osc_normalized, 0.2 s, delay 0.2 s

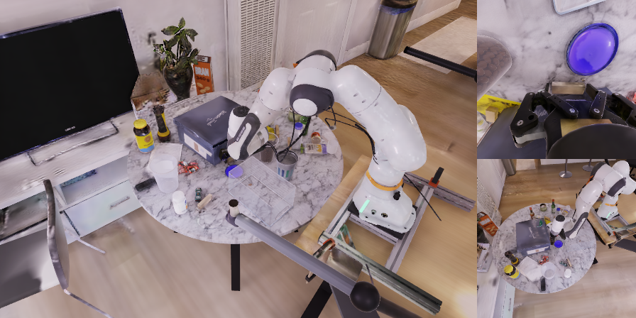R 621 74 7, 21 -10 -97, 39 92 -1, 88. Camera -80 898 1074, 45 -55 -70, -78 -63 0

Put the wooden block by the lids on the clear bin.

[-0.002, 0.000, -0.005, 0.008, 0.008, -0.001, -0.09]
